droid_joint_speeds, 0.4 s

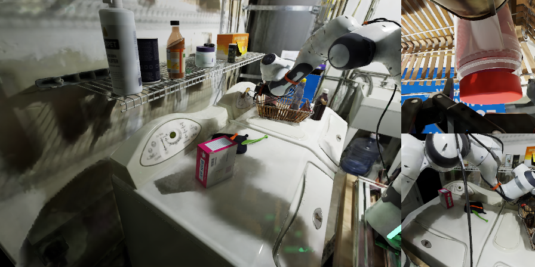R joints -19 46 -24 -83 -41 148 91, 602 -566 110, 0 -71 -71, 100 0 1, 84. Camera 289 691 499, 48 -72 -51, -81 -58 6

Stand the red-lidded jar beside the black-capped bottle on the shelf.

[-0.01, 0.00, 0.01, 0.02, 0.02, -0.02, -0.04, 0.51]
